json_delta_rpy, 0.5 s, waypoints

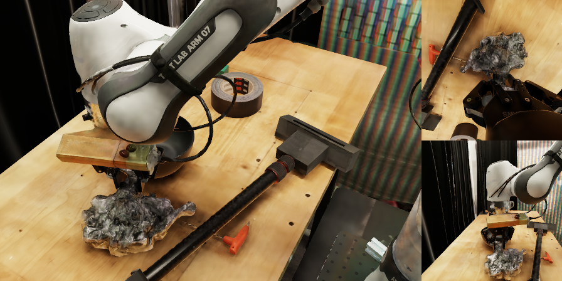R 496 143 58, 0 0 -100, 90 43 0, 35. Camera 77 490 639, 42 -61 -67, -83 -56 0

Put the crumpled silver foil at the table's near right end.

{"arm": {"position": {"x": -7.9, "y": -24.7, "z": 92.6}, "rotation": {"roll": 0.2, "pitch": 0.0, "yaw": -2.2}, "grip": 0.00}}
